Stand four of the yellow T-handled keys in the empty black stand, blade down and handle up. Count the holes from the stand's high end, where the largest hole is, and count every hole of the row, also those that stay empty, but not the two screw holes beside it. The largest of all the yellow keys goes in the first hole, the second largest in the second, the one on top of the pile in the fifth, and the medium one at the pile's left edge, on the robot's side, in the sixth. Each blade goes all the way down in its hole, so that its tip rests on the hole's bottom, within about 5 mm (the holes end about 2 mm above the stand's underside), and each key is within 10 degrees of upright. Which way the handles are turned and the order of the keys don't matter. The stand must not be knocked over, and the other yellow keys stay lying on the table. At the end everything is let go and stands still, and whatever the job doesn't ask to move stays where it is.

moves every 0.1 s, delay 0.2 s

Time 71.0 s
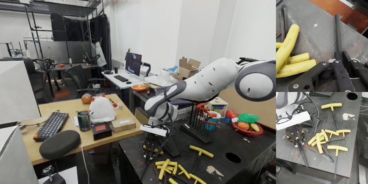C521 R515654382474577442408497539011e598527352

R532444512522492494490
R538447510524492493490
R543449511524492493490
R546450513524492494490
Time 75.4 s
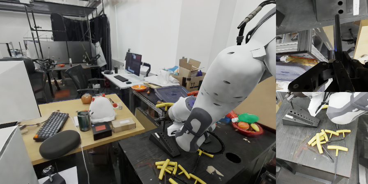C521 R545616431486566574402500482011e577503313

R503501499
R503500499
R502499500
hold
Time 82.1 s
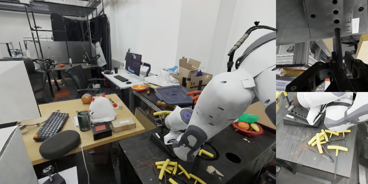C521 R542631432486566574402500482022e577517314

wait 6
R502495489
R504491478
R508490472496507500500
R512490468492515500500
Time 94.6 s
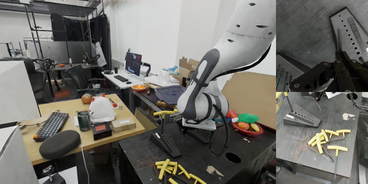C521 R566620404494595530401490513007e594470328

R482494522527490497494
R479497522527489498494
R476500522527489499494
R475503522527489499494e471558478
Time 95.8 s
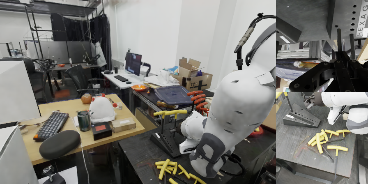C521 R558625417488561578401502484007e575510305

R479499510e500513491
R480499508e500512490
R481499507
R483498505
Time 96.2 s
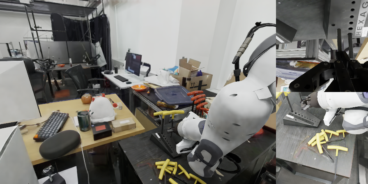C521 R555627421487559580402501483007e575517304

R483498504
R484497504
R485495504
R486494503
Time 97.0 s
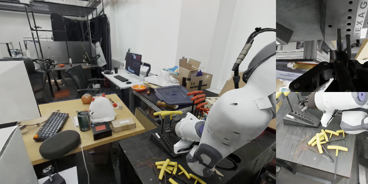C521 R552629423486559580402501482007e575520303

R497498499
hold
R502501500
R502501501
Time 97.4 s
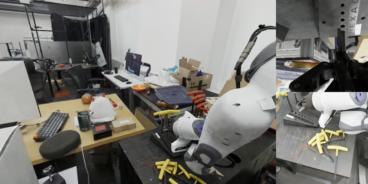C521 R549628423486558580402500482007e575520301

R502500501
R502500501
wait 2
R500501502
R498502504
R496503505
R493504507
R491506507
R490507508
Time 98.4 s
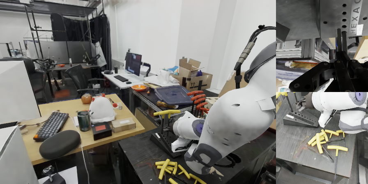C521 R550628423486559580402501483007e575521302

R490508507
R491508507
R492508506
R493507506
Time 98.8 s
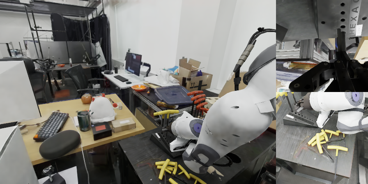C521 R548629425486559580402501482007e575522302

R493507505
R493506505
R493506504
R494506504
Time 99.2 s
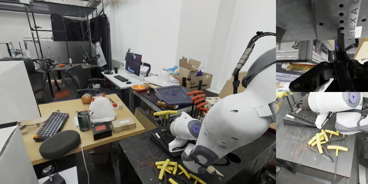C521 R547631426486559580402501482007e576524302

R494505504
R495505504
R496505504
R496506503
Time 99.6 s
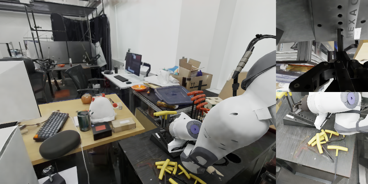C521 R546632426486559580402501482007e576526303

R497506502
R498506501
R498506501
R499506501
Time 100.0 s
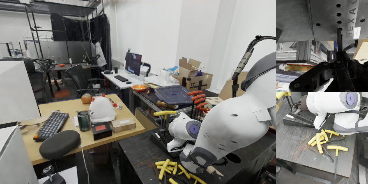C521 R545632427486559580402501482007e576526303

R499506501
R499506500
R499506500
R499506499
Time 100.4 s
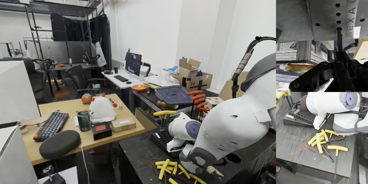C521 R545632427486558580402500482007e576527303

R499506498
R500506498
R500506498
R500503499
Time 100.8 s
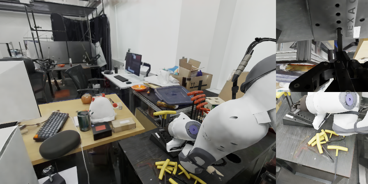C521 R545632428486558580401499483007e576528303

R500500500
R499500500
R498500500
R498501500
R497502500
R497503500
R497504499
R497505499
R498506499
R498505499
hold
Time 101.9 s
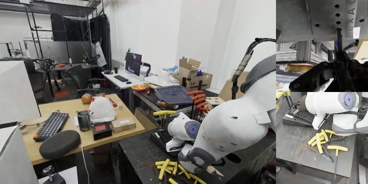C521 R545633428486558580401500483007e576528303

R499498500
R499496500
R499495500
R499495500
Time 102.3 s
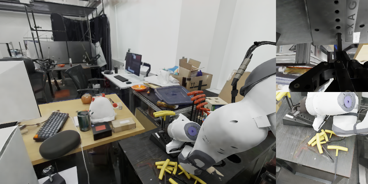C521 R544635428486559580402500482007e577530303

R499495500
R499496500
R499496500
R499496500
R500497499
R500497499
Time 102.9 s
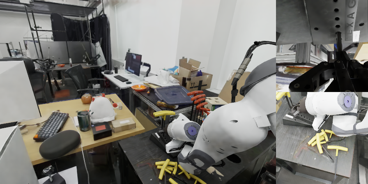C521 R544634428486558580402500483007e576529303

R501498499
hold
hold
hold
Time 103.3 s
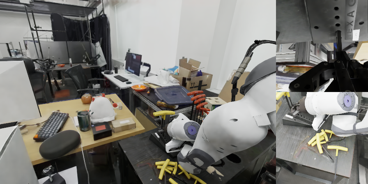C521 R544633428486558580402500482007e576529303

R501501499
R501506499
R501510498
R501513498
R501516499
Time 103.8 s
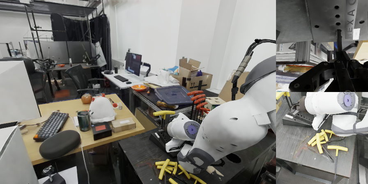C521 R544633428486559580402500482007e576529303

R501518499
R501520500
R500520500
R500520500
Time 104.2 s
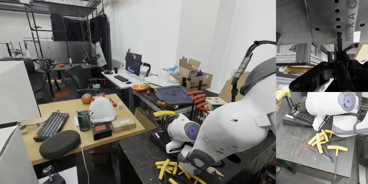C521 R545634428486559580402500483007e576529303

R499519500
R499518501
R499516501
R498513501
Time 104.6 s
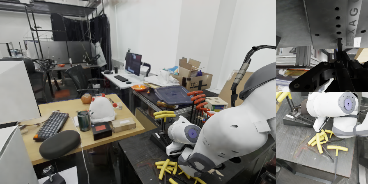C521 R545638427486559580402501482007e577532303

R498511501
R498510501
R498509501
R498509501
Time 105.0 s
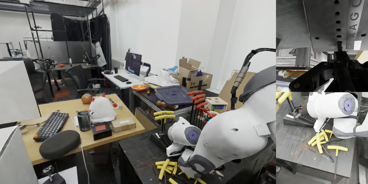C521 R545639427486559580402501482007e577534303

R499508501
R499505502
R499502502
hold
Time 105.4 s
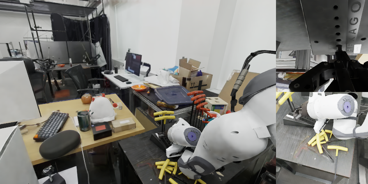C521 R545641427486559579402500482007e578535303

hold
hold
hold
hold
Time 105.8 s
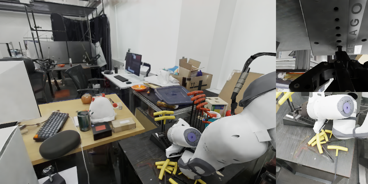C521 R545641428486558580402500482007e578537303

hold
R500500499500500500516
R500500499500500500516
R500500499500500500515
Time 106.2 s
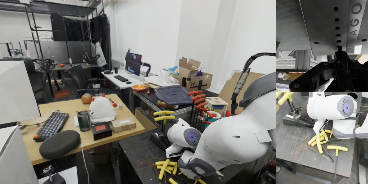C521 R545641428486558580402500482007e578537302

R501500500500500500505
hold
hold
hold
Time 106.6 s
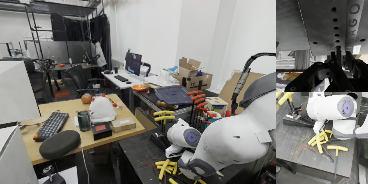C521 R544641427486558580402500482023e578537302

hold
hold
hold
hold
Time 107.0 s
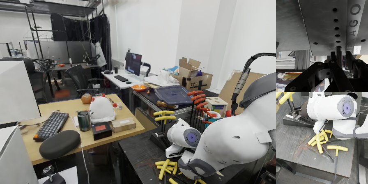C521 R544641427486558580402500482023e578537302

R503495489
R505491479
R505489471494497496500
R503488466489494492500
R501487463483492488500
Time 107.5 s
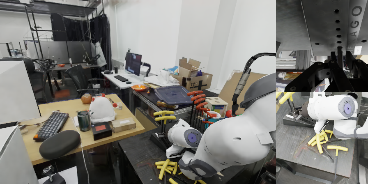C521 R545641426486558580402501482023e578535302

R498484463480492486500
R495482461477491485500
R494484458476491484500
R492486453475490484500
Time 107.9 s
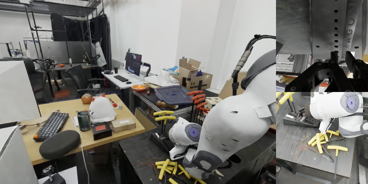C521 R546640419488569572404509475023e576522304

R491487450475489484500
R490489449476489484500
R489489449476488485500
R488490450476488485500
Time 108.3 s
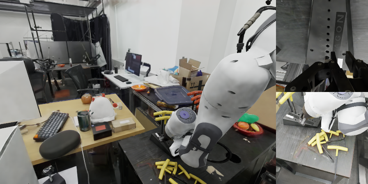C521 R544639409496583555408519466023e576504309

R488490452476488485500
R486490455477488485500
R483490458477488486500
R482491461478488486500
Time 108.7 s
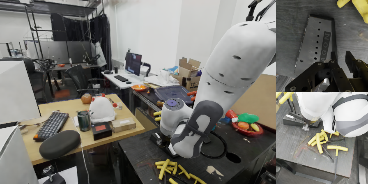C521 R542638397506592538414524455023e578493312

R482492463478488486500
R482493467478488486500
R483494471479489487500
R485495480484491491500
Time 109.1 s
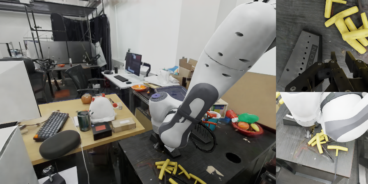C521 R538636384520597517424526441023e581488316

R486497485486491492500
R488501488487491492500
R489503489487492492500
R489504492490493494500
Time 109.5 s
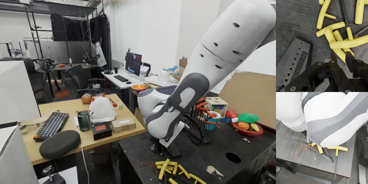C521 R536634377530595502431524432023e582489320

R489504494490493494500
R490503494488492493500
R489502493487492492500
R489502495484491490500
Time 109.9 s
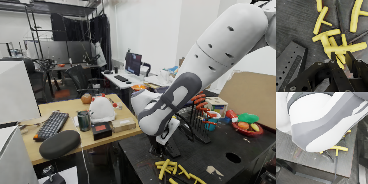C521 R535634374538592494436521426023e581493323

R489503497482489488500
R489505500487491492500
R489508504492494496500
R490508504496496499500
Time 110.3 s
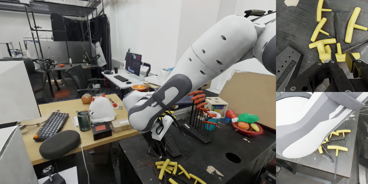C521 R535633370549586483443516419023e581501327

R492505503498497500500
R492502502499497501500
R493500501499497501500
R495499501
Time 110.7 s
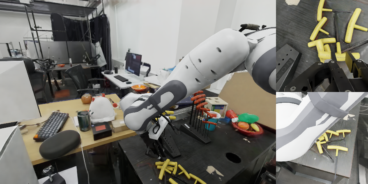C521 R534635371551584481445515417023e581509329

R498500500
hold
hold
hold
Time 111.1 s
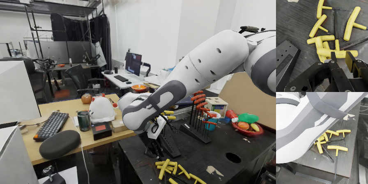C521 R532635371551584481447514416023e581511330

hold
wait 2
R510508494
R520517488
R521518487
